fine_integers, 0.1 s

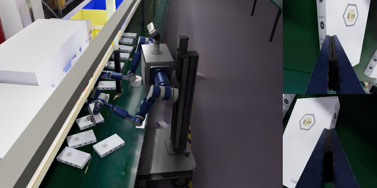R 583 -65 71, 36 59 -72, 59 -75 -31, 0. L 534 79 68, 23 -51 -83, 32 -76 56, 0. Base. Camera 326 1564 1305, -9 -82 -56, -99 11 0
58330,-6507,7063,-24316,-6858,-7415,0,53355,7943,6828,25017,5114,1686,0,0,0,0

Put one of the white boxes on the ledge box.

59235,-6178,7111,-24148,-6936,-7299,0,53379,7913,6837,24995,5138,1652,0,1,-1,0
